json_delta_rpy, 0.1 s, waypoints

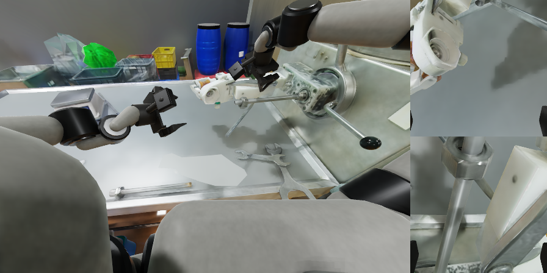R 565 -138 354, 38 -16 -91, 88 36 30, 89. L 419 145 318, 63 -69 -34, -70 -31 -64, 88. Base. Camera 64 59 566, 70 0 -72, -1 -100 0

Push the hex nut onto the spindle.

{"right": {"position": {"x": 0.4, "y": -0.6, "z": 0.3}, "rotation": {"roll": 0.0, "pitch": -0.2, "yaw": 0.2}}, "left": {"position": {"x": 0.1, "y": -0.1, "z": -0.1}, "rotation": {"roll": -0.1, "pitch": -0.2, "yaw": -0.3}, "grip": 1.00}, "base": {"forward": -10.5, "left": 1.0, "turn_left": 2.4}}
